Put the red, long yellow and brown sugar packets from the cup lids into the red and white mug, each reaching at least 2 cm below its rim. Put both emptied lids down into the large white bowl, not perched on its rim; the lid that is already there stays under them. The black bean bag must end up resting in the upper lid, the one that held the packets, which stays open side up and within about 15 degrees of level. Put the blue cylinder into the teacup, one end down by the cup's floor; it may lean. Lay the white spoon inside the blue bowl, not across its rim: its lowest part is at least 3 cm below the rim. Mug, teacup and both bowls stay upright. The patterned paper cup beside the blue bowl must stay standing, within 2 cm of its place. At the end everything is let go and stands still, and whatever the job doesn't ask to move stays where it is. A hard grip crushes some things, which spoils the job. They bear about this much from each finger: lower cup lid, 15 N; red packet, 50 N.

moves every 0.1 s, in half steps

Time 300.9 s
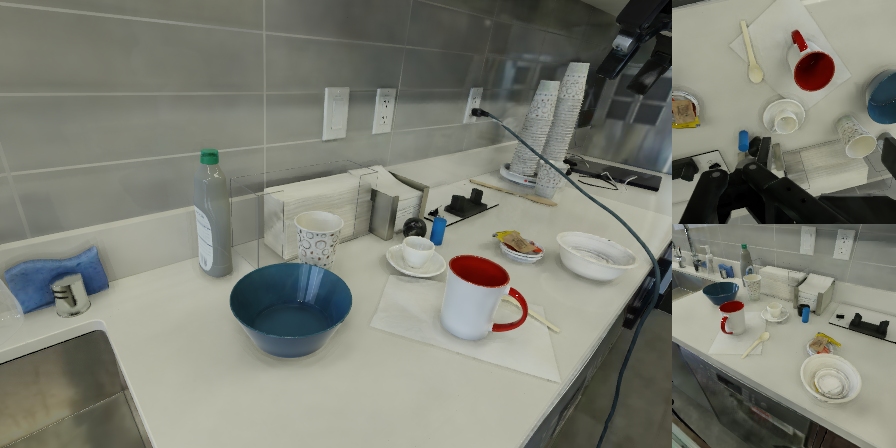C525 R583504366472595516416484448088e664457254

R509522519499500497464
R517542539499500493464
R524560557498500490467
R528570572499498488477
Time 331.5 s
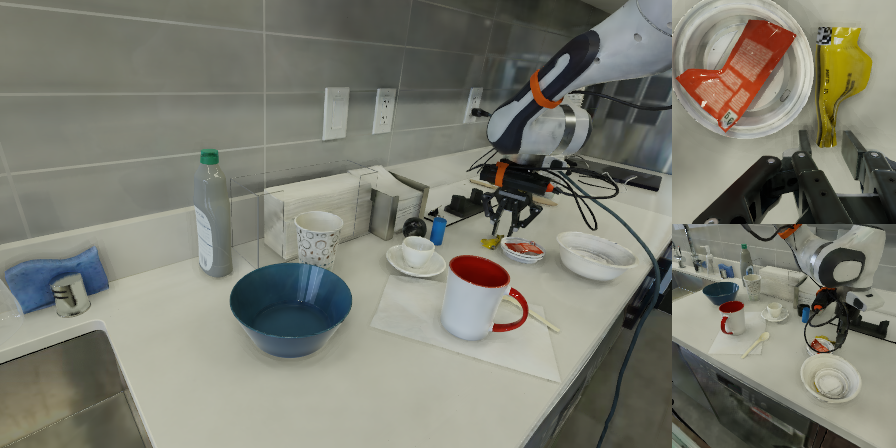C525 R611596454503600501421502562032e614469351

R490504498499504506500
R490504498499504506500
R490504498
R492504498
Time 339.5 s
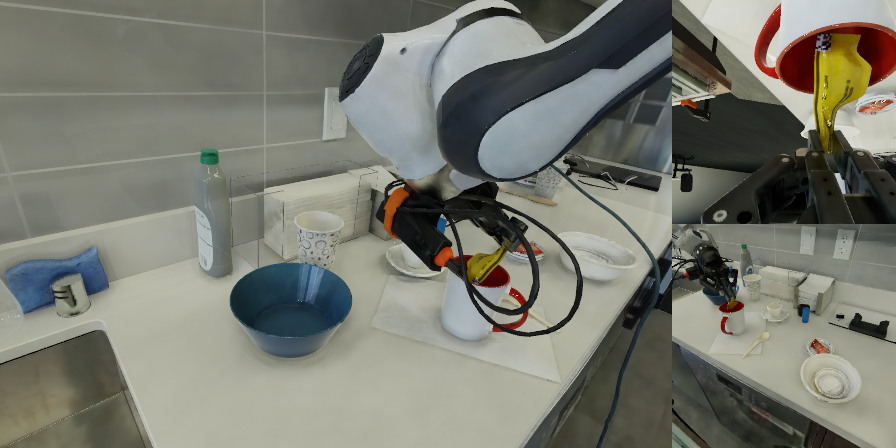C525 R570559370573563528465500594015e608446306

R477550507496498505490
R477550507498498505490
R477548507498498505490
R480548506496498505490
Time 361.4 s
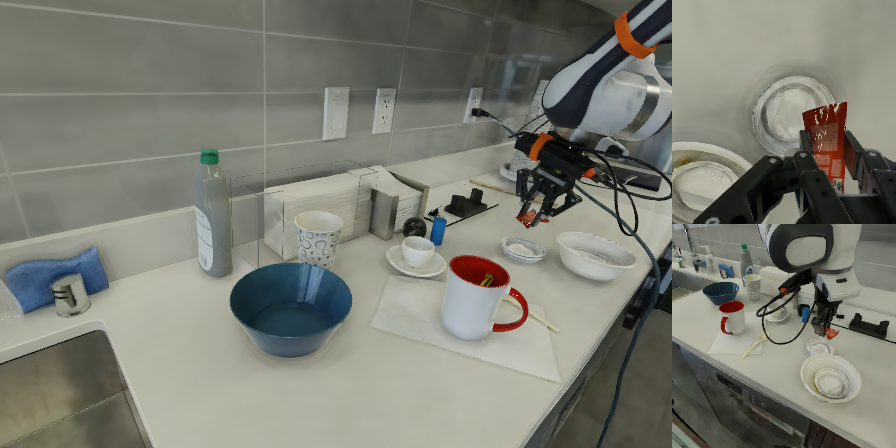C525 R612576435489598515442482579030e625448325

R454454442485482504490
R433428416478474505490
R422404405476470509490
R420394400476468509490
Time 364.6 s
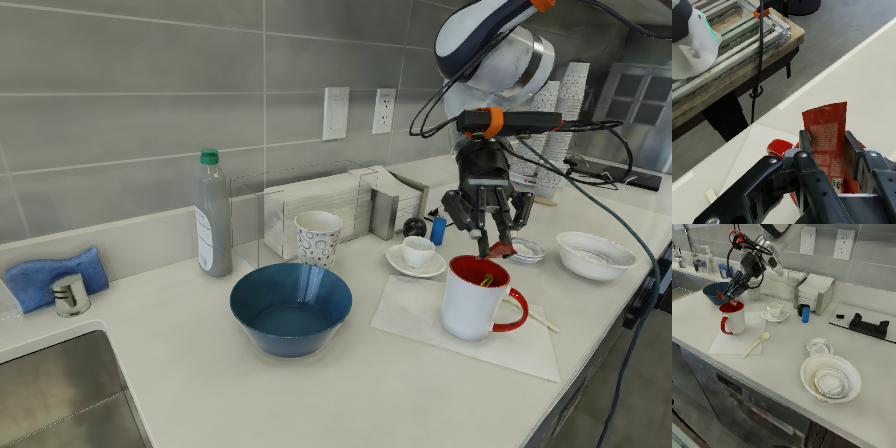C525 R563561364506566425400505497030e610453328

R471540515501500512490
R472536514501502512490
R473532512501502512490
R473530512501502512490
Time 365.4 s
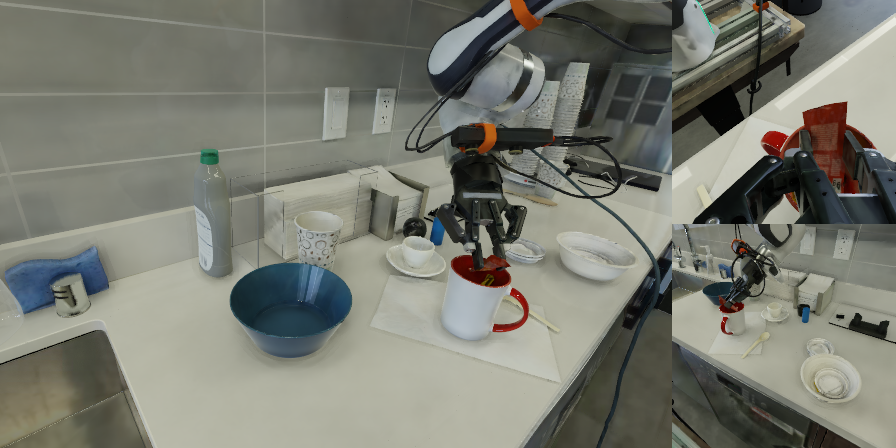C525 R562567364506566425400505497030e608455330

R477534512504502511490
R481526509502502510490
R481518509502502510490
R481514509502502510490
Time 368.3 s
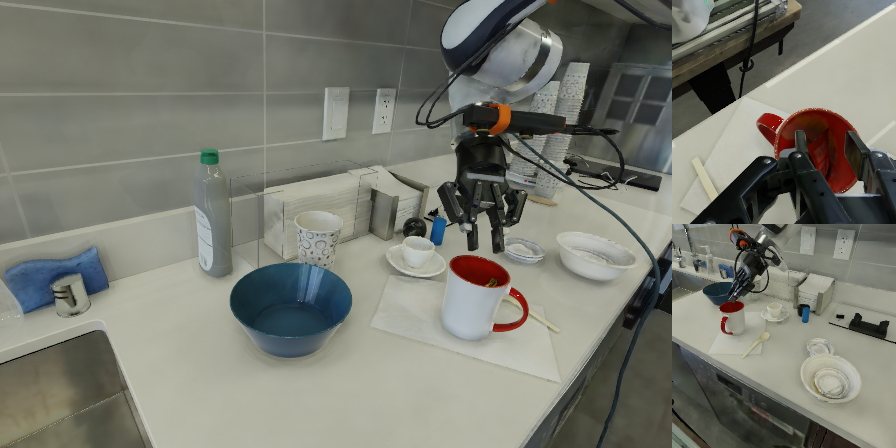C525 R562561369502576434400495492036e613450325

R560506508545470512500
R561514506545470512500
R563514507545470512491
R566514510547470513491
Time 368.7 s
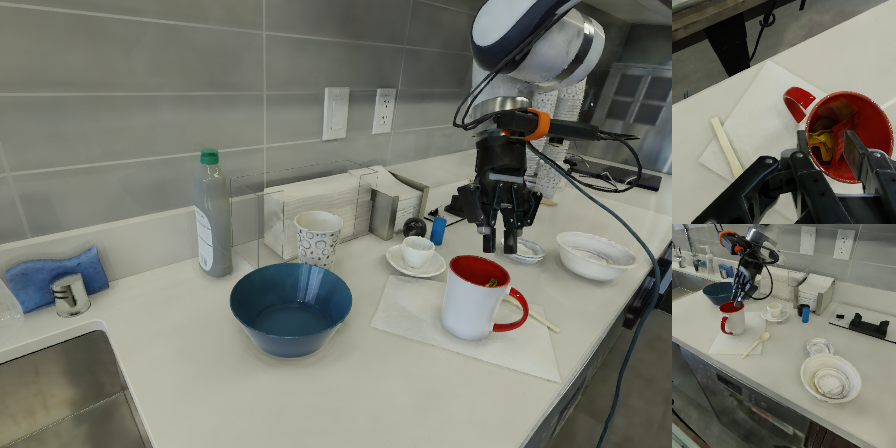C525 R569564372503588452403491477031e620445314

R568512511546470515493
R568512511546470515500
R570510515546470515500
R572510515546470515500
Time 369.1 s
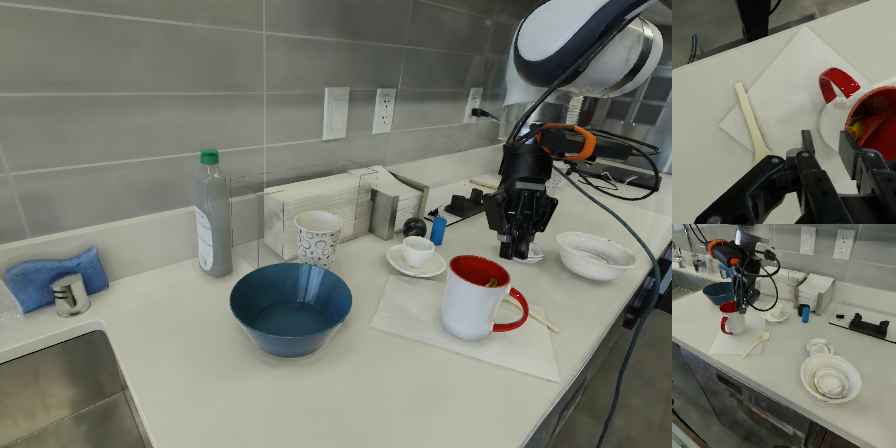C525 R577567375501596473408490462027e627442303

R568508516546470515500
R564508514546470515500
R556508512548470515500
R552508511548470515500
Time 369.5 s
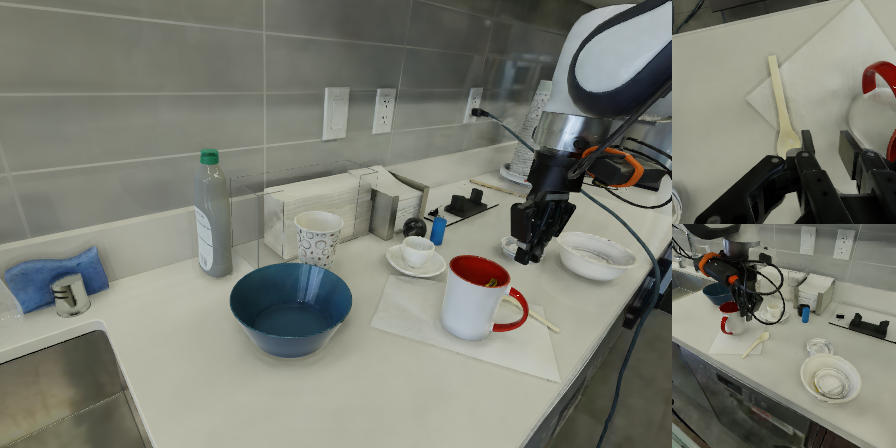C525 R584570378495600495414493449027e634441294

R549528509546470515500
R547542508543472513500
R537540506531478510500
R525542503520484505500
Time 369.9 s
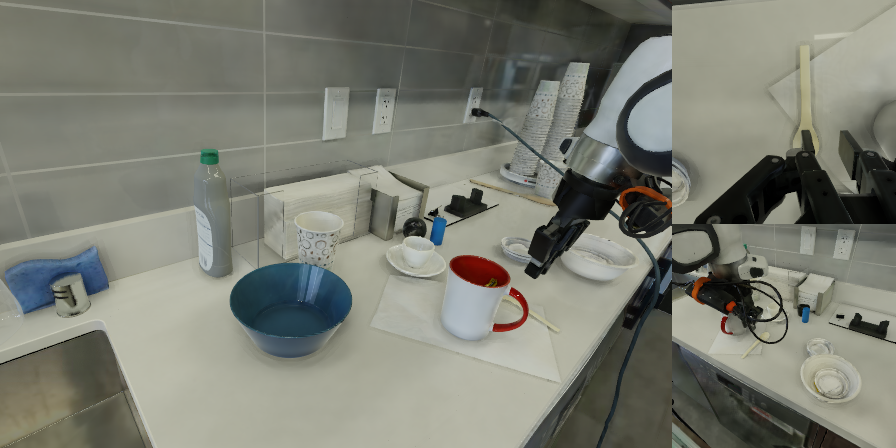C525 R590576379488598513421498439027e639441289

R513538506510490502500
R503538508506492501500
R499538511503494499500
R497536512
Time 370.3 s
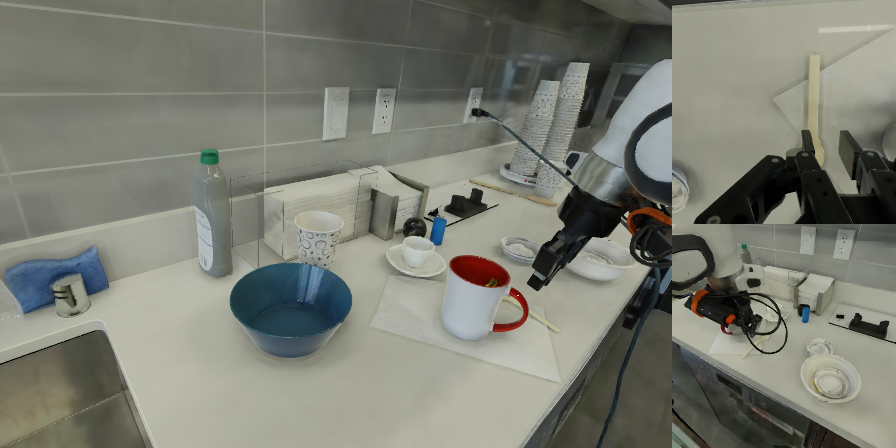C525 R592581378487598516422500438027e638441291

R494532513
R494528513
R494526513
R496524514
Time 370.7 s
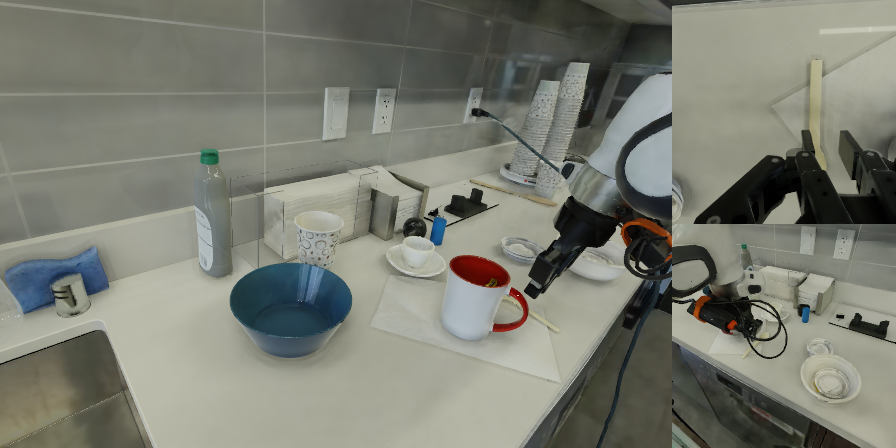C525 R591585378487598516422500437027e635441296

R496524514
R497518512
R497512512
R496506514
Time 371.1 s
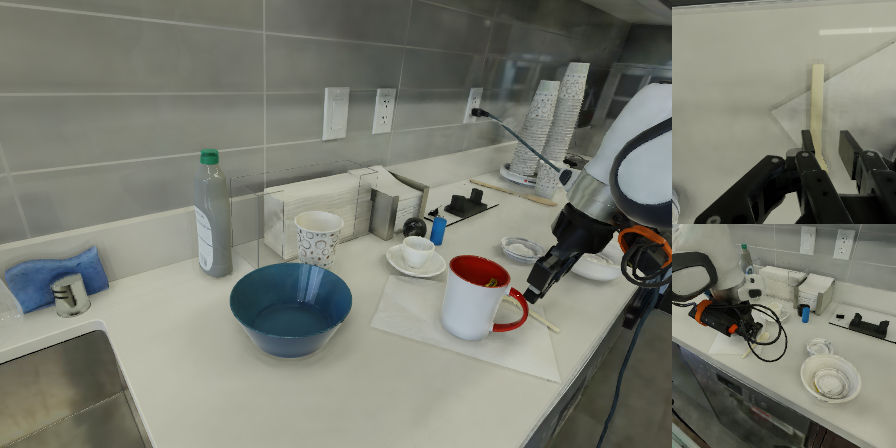C525 R592587378487598516422500437027e634441298

R496504514
R496502514
R496502514
R495502511
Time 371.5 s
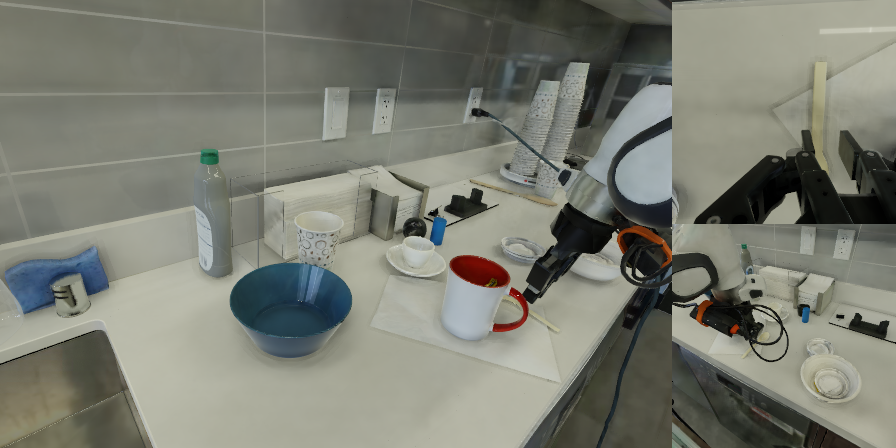C525 R591587379487598516423500437027e633441299

R496502509
R498500505
hold
hold
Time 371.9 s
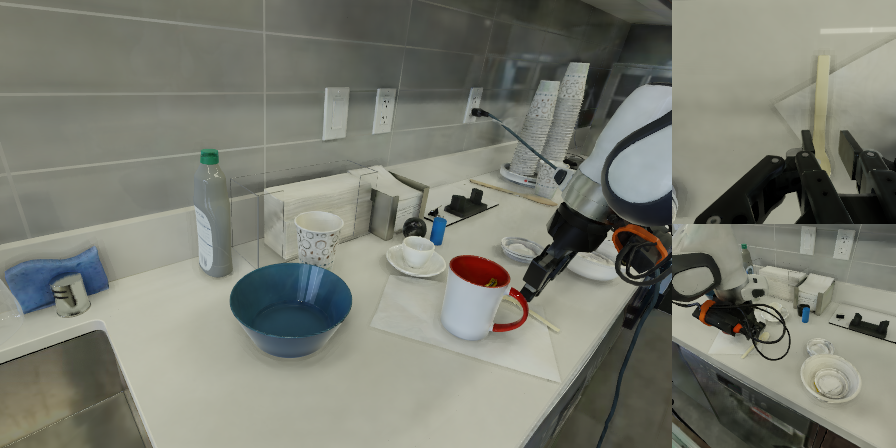C525 R591588380487598516423500436027e633441301

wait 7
R501510498
R500518500
R498524499
R497528501
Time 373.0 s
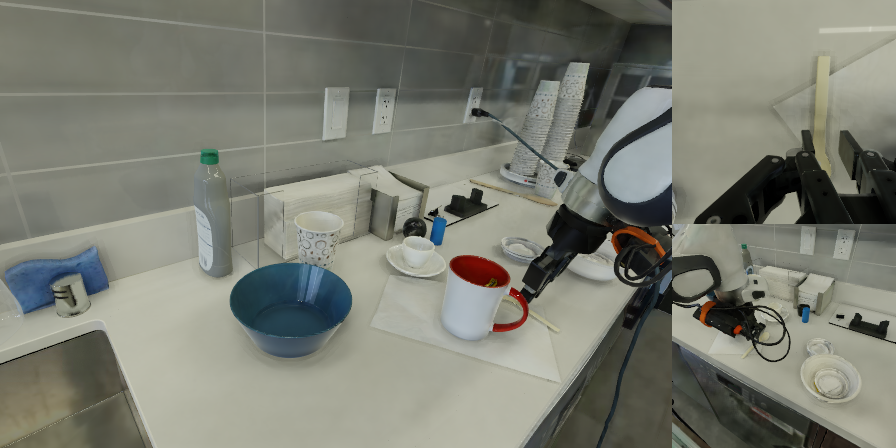C525 R591589380486598516423500436027e632441302

R499530502
R501530503
R501526503
R500524504
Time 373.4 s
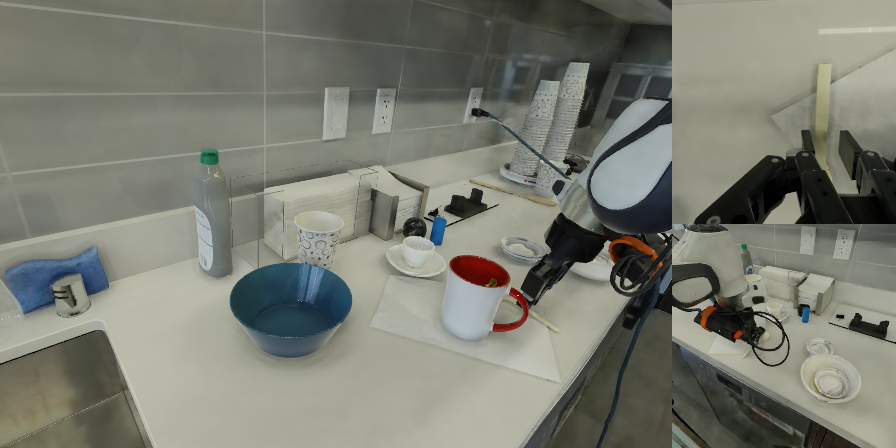C525 R591592380486598516423499436027e629442305

R499520506
R498516508
R498512508
R498508508
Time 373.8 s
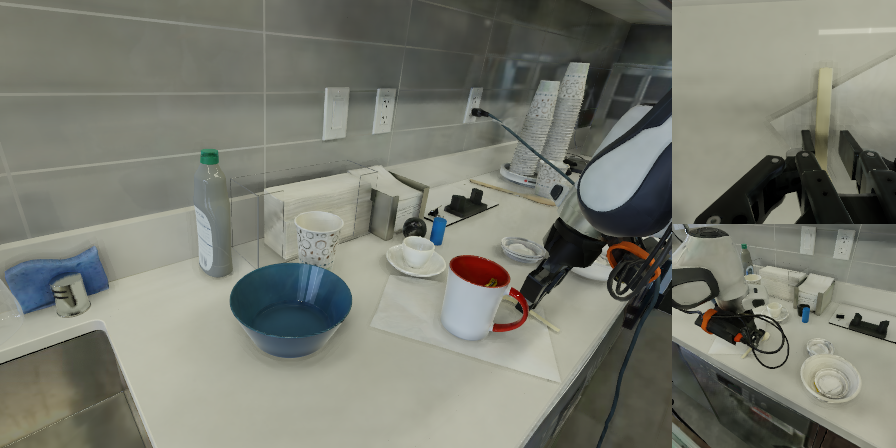C525 R591594379486598516423499436027e627442307

R498506508
R499504506
R499504506
R499504506
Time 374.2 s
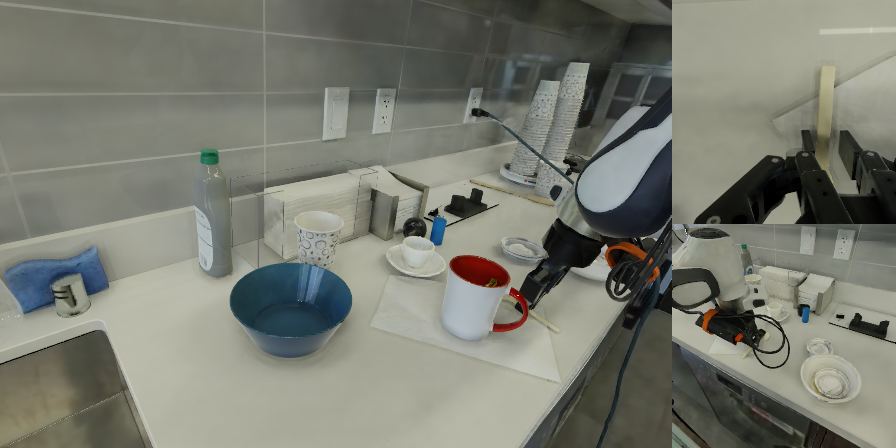C525 R591594380486598516423500436027e627442307

R498504504
hold
hold
hold
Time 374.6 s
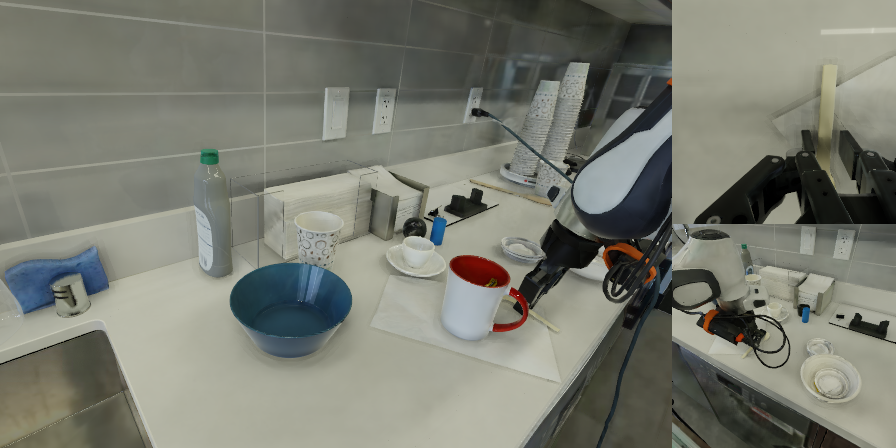C525 R591595380487598516423500436027e626443308

hold
hold
R500498500500500500472
R500498500500500500472
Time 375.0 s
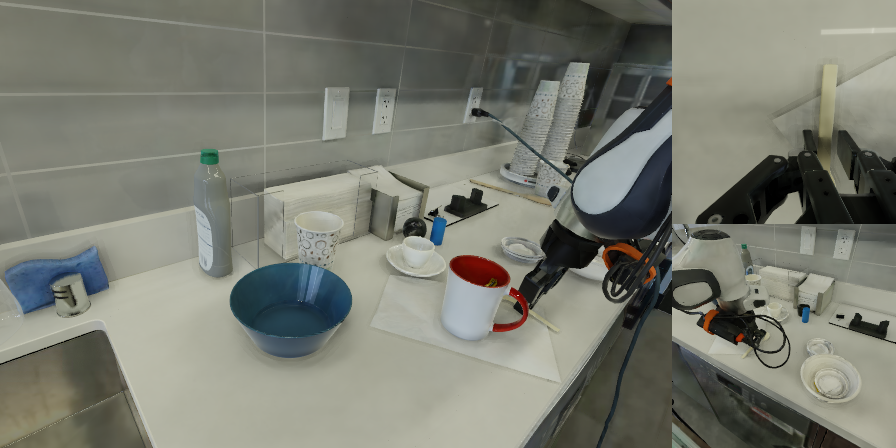C525 R591595380487598516423500436020e626443308

R500498500500500500475
R501498498500500500485
R501498498500500500489
R501498498500500500489
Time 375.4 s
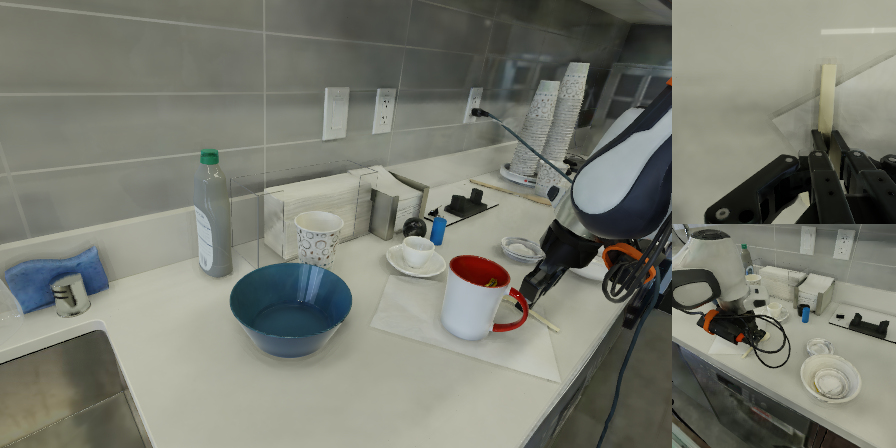C525 R591595381487598516423500436011e626443308

R501498498500500500489
hold
hold
hold
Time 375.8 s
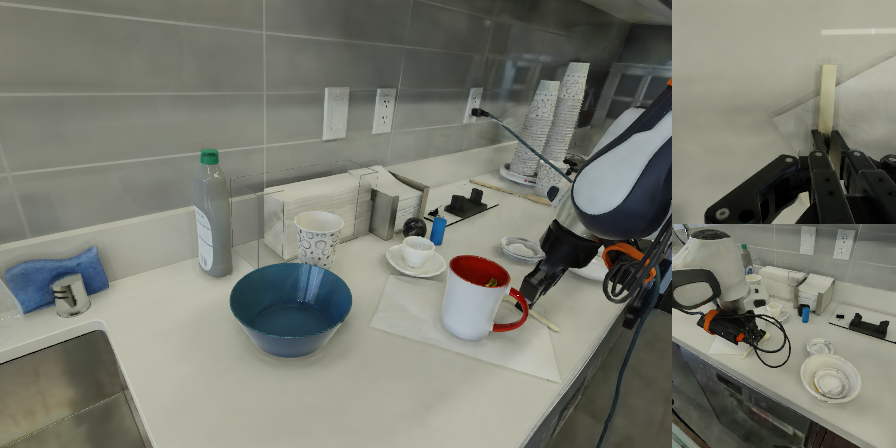C525 R591595381487598516423501436011e626443308

hold
R501486498
R499474497
R500446496
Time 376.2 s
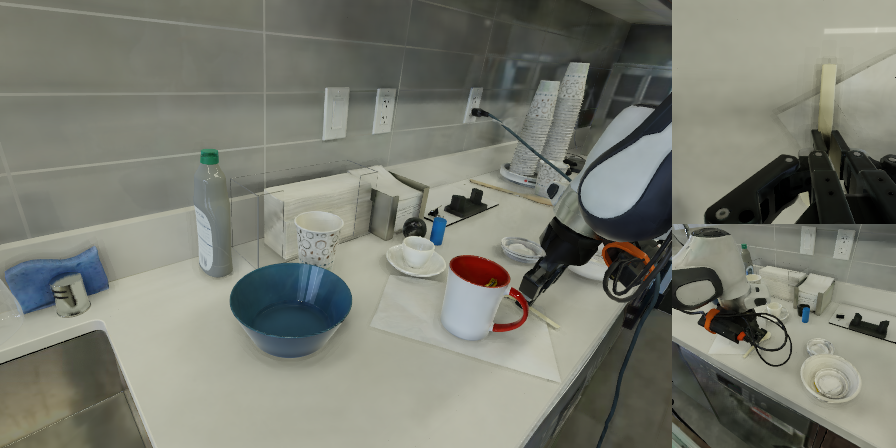C525 R591593382488598517423502436011e627442307

R498424490
R498414486
R499410484
R499434482
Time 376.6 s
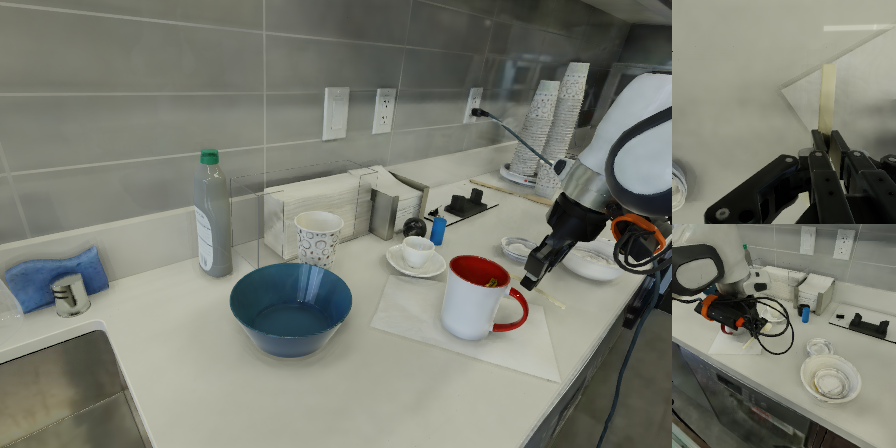C525 R591583383487598518423502436011e635441298

R500460480
R500484480
R500498480
R500502485
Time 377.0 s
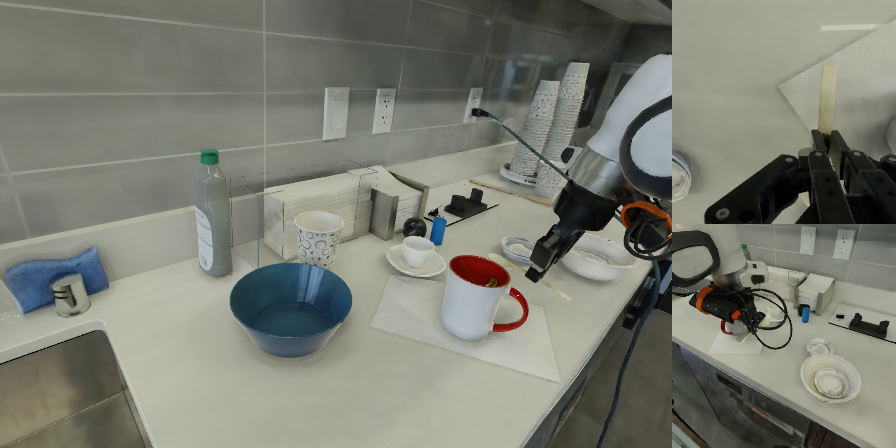C525 R591579381487598517423501436011e638441293

R500502491
hold
hold
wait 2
R499454502
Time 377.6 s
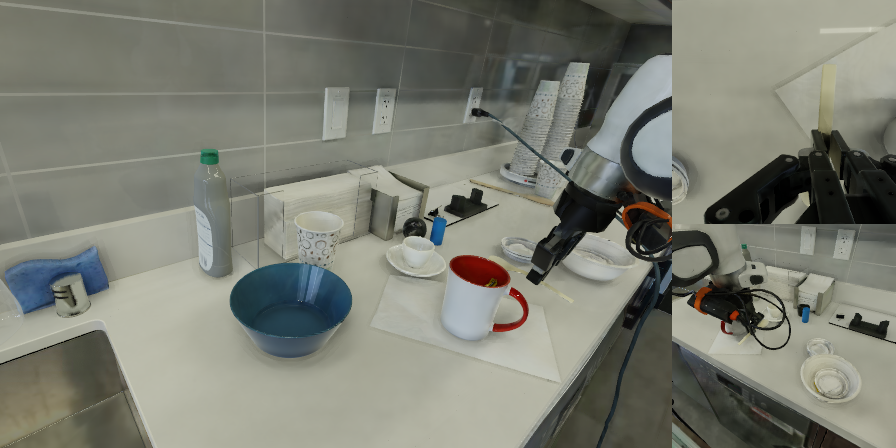C525 R591579380487598516423500436011e639441291

R499412502498498499490
R469388497497496497490
R438378491495496496490
R415416483494494493490
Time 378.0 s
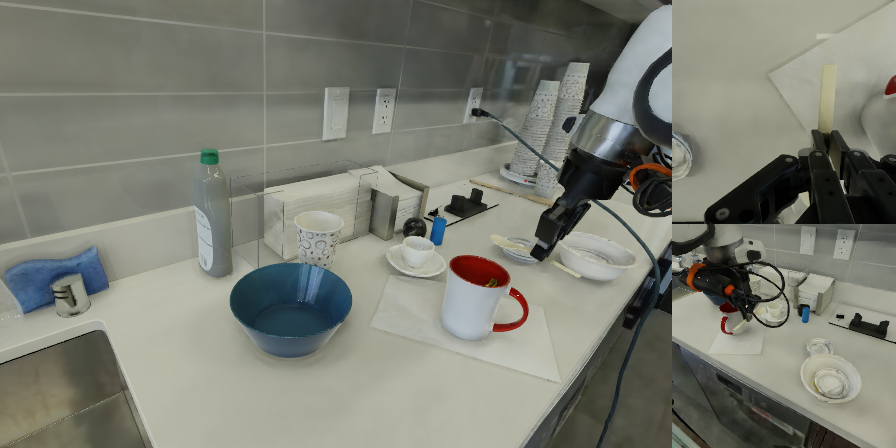C525 R587566379489598514424500435011e643442282

R402456479493494492490
R397490479493494492490
R394510482491494491490
R390518485488494492490
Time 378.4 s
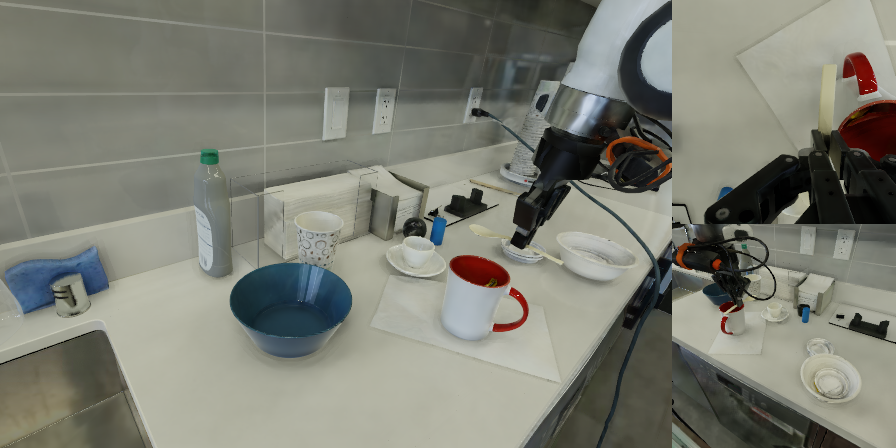C525 R576561374492599512426502433011e643442281

R389522489486494492490
R384522489486494492490
R381524487485496493490
R379524486485496493490
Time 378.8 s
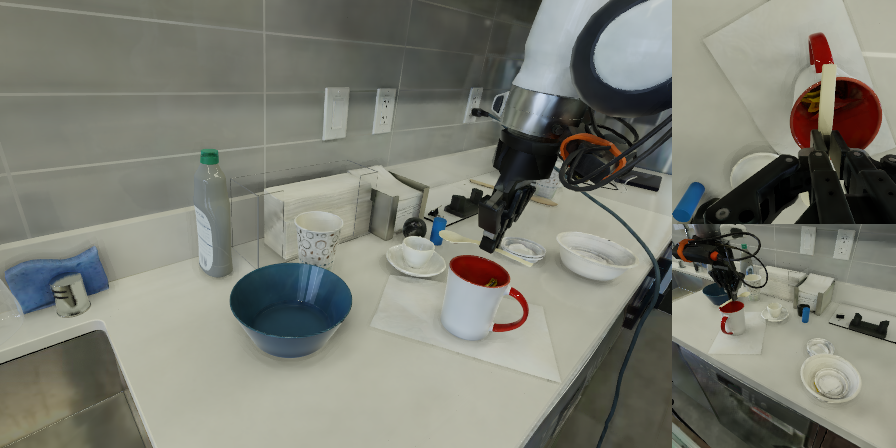C525 R561562371497600508428504431011e635441288

R378524484485496493490
R376524483485496493490
R377524481485496493490
R377526481485496493490
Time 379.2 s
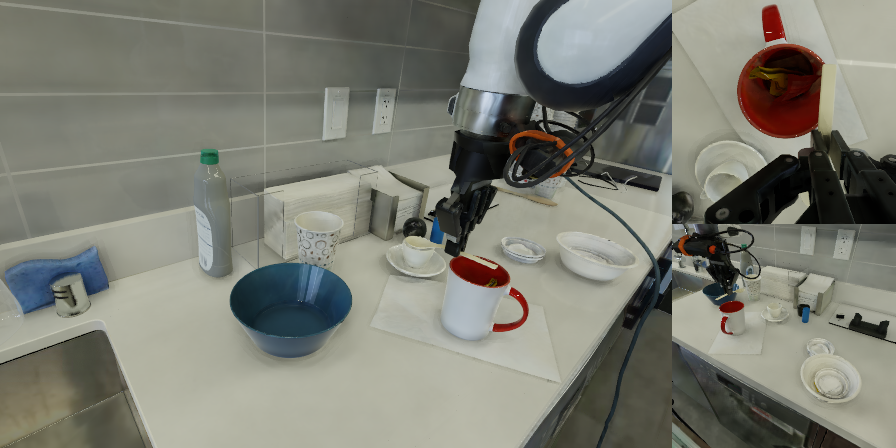C525 R547563368501600505430504429011e627441296

R377526481485494493490
R377528481485494493490
R377528481485494493490
R375530480485496493490
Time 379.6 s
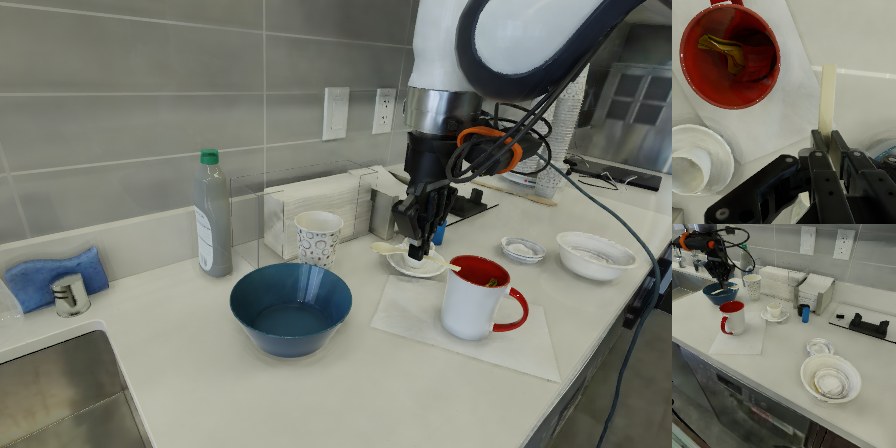C525 R533563364504600500432503427011e618443303

R378530479486496492490
R376530478486496492490
R376532478486494492490
R377532481487494490490
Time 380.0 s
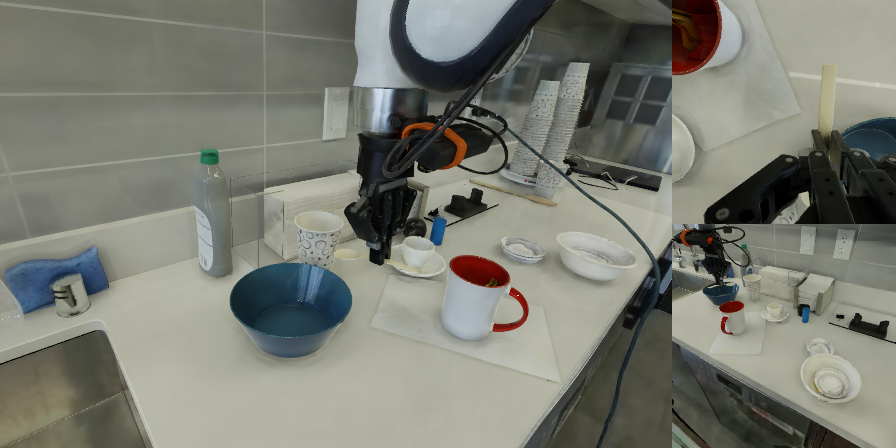C525 R519564360507600496434501425011e608447309

R377534481487494490490
R377536481488494488490
R377540481488492488490
R393558484489494491490
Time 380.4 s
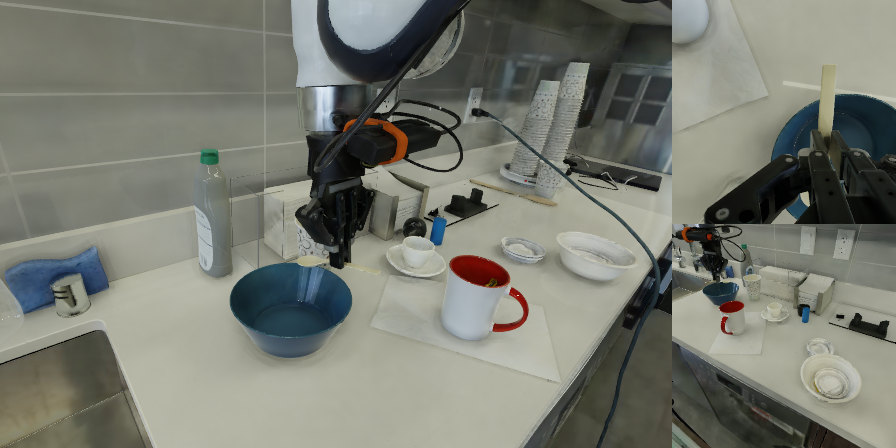C525 R505565357512599491436501423011e598453315

R411574488492496494490
R432582491494496495490
R452568494495498496490
R463562494
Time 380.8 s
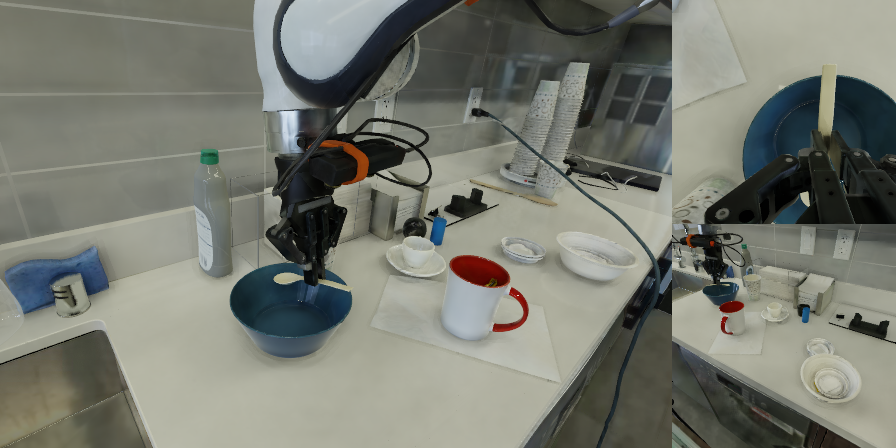C525 R499572356514598489437500423011e591458320

R471554496
R476552495
R476552495
R474552495
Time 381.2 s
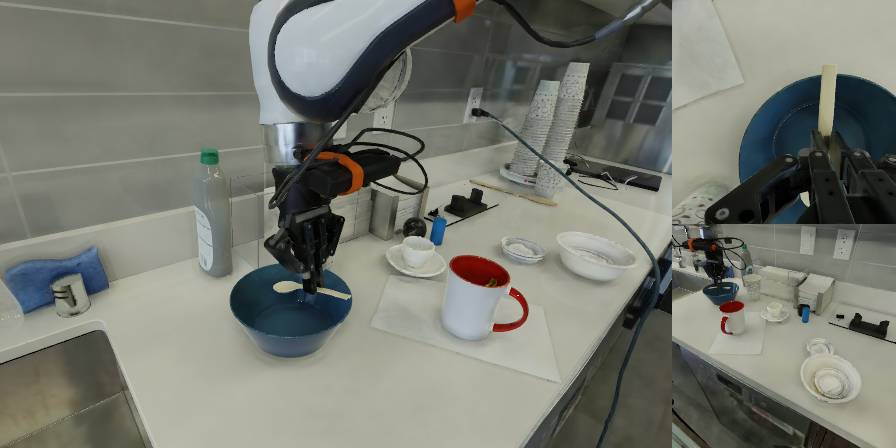C525 R499575356516598488437501423011e589460321

R473552496
R471552496
R470554497
R470548497
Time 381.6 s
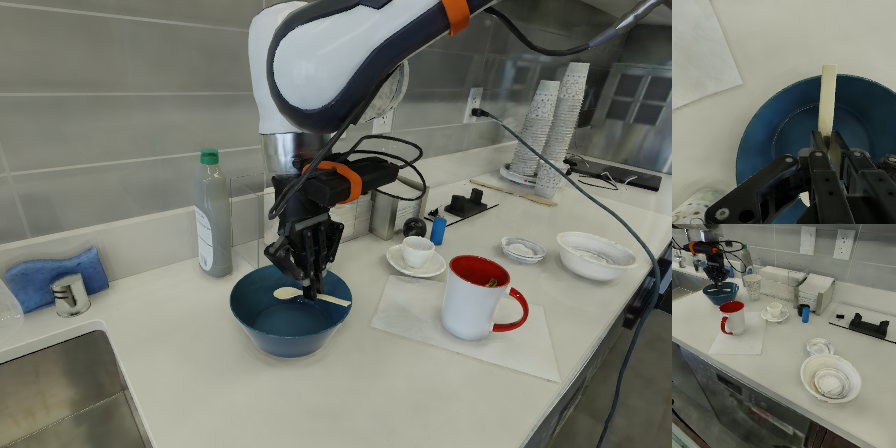C525 R499578356516598488437501423011e588461322

R473542496
R473538496
R473534496
R473534496
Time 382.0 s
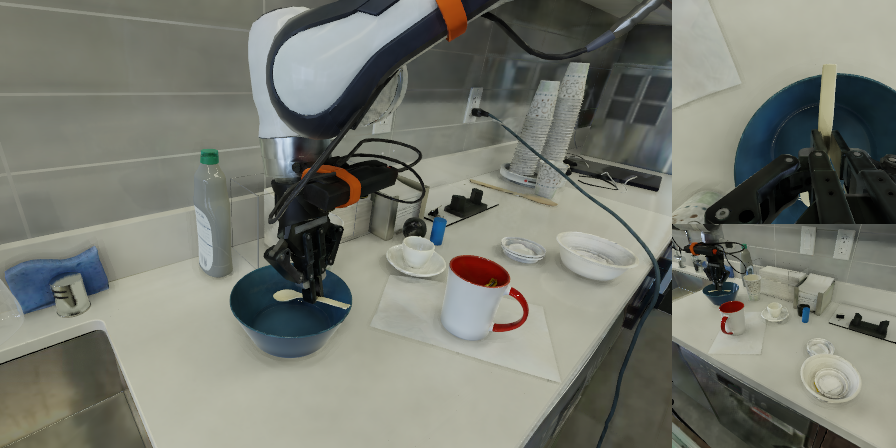C525 R499579356516598488437500423011e588462322

R473534496
R477530498
R484522501
R491512505
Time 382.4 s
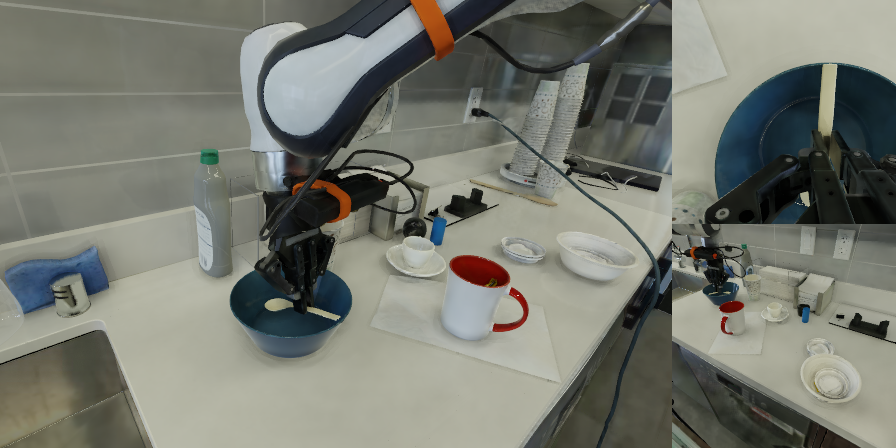C525 R495583355515598488437500422011e585464322

R498502505
R500494504
R502492501
R503494497
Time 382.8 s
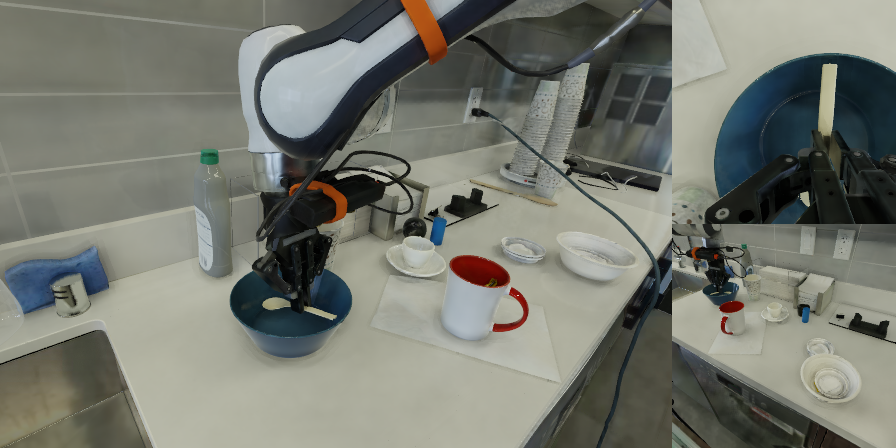C525 R494584356514598488437500422011e584465323

R506496496
R506496496
R506496496
R506496496
R506496496
R506496496
R508496497499500497515
R508498497499500497515
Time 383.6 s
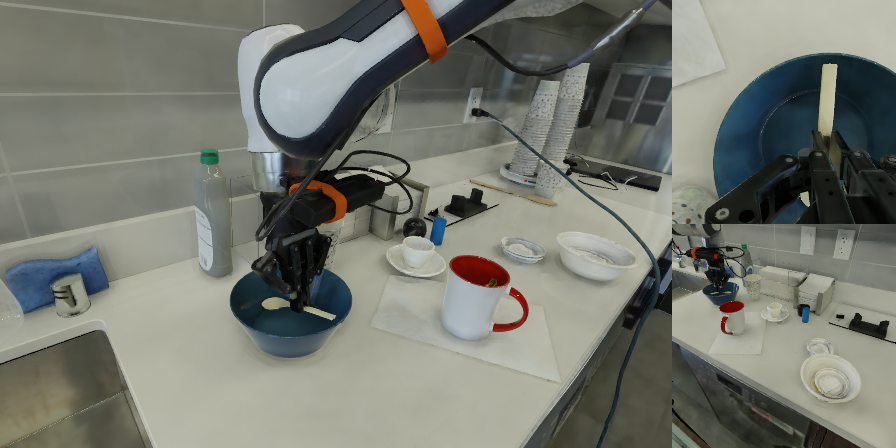C525 R494583356514598488437500422015e584465323

R508498497499500497515
R506498496500500500507
R505498498
R505498498
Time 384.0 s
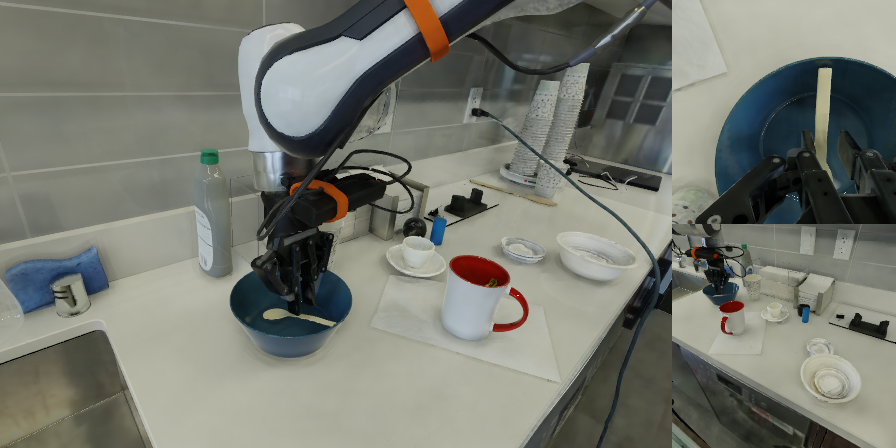C525 R495583356515598488437500422026e585464322

hold
hold
hold
hold
